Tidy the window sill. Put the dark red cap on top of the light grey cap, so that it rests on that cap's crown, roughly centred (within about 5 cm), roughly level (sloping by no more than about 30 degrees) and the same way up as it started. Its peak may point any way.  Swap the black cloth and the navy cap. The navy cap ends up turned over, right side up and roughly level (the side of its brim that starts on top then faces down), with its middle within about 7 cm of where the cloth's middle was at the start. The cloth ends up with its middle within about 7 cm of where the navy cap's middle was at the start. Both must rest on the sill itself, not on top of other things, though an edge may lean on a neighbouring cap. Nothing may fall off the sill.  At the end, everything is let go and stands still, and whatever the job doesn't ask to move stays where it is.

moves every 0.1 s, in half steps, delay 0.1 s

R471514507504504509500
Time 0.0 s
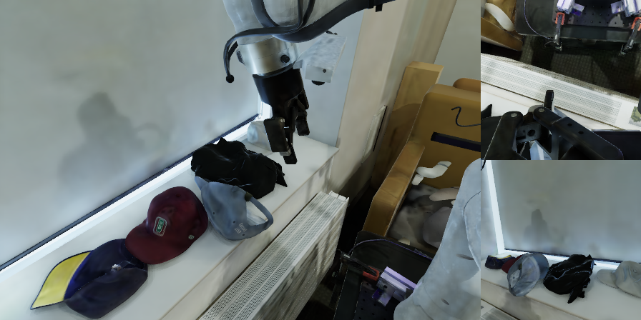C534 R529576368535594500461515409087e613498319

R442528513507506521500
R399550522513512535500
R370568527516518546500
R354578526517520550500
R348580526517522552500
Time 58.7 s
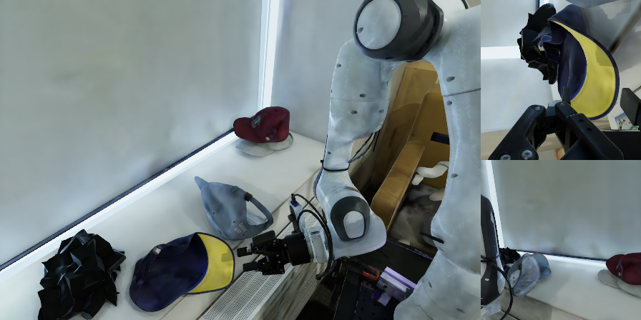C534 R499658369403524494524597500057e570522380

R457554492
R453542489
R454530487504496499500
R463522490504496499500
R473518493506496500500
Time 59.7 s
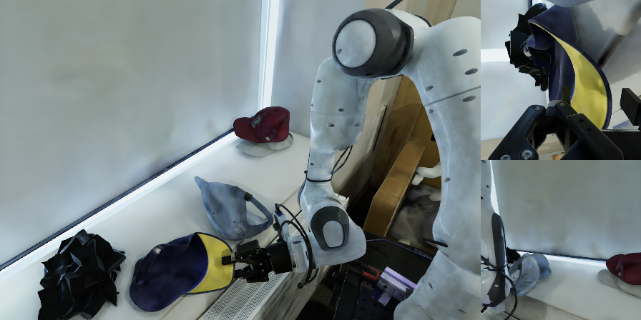C534 R490665369403524495524597500057e564531384

R498508491504496499460
R500508494504496499460
R501506498504498499460
R502504501502500499464
R503502503502500499473
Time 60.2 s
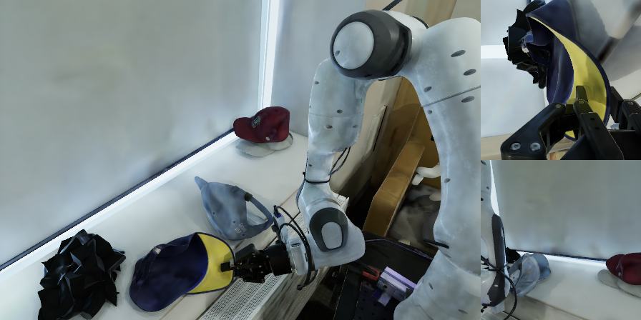C534 R489666367403524494524597502022e563531384

R503502503500500500482
R503502503500500500484
R504502501500500500485
R504500501500500500485
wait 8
R502480499498500506490
R500458500497500512490
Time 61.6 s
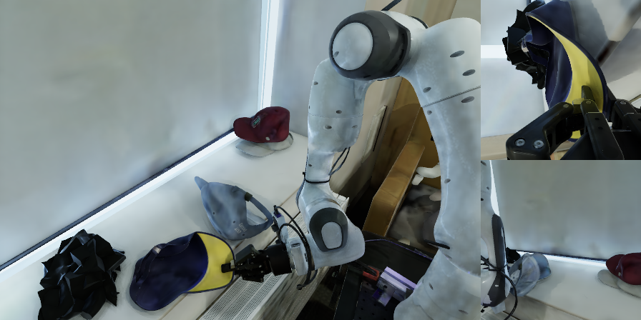C534 R489666368403524494524597503015e563531384

R498418501498500522490
R495384503500500529490
R493346509513502528487
R493320511526502526490
R492302514542502522493
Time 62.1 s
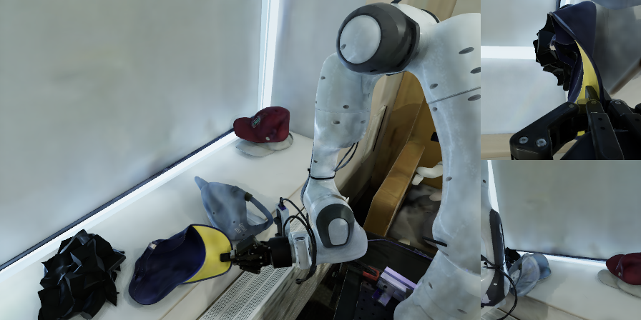C534 R488654369401511495511599504006e567526381

R495290519553502519495
R502288532570506515500
R510292540584508511500
R522310550596510504496
R527322553602510499496
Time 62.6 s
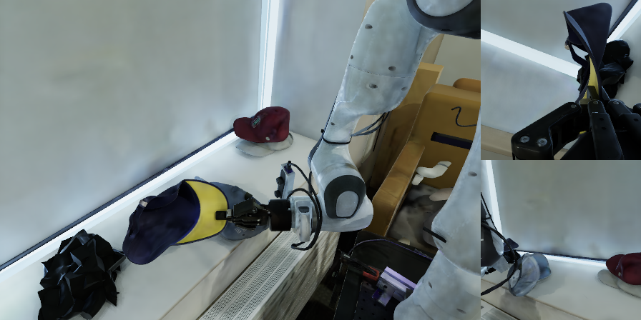C534 R486623378400502500502591540004e578506358

R530338558605510496496
R531348562605512494496
R540376573606512492496
R546402581605512489496
R556438590604512483496
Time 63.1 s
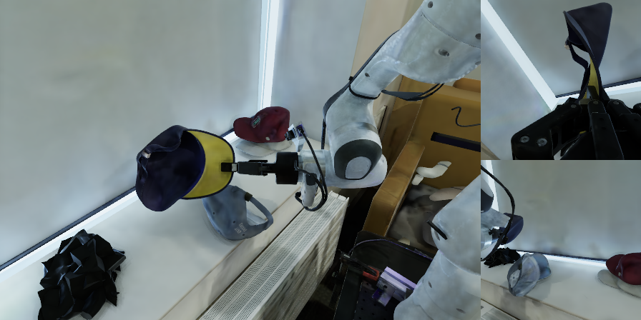C534 R490598392400503509509548587004e593497330

R558464597603510479496
R557480603602510476496
R553486610601508474496
R550494613601508472496
R548504619599506471496
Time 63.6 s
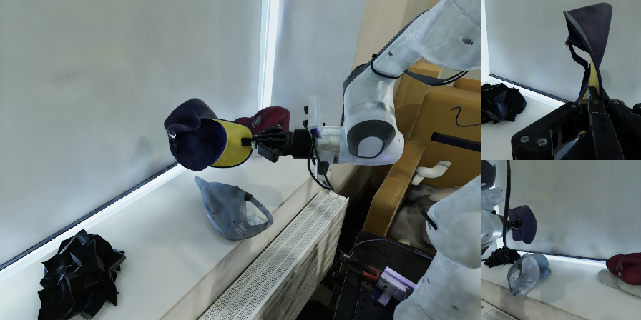C534 R503593411403507521520483597004e596497325

R546530627598506467496
R546554635595504464496
R543582638592502461496
R540598642588502460496
R537610645584502459496
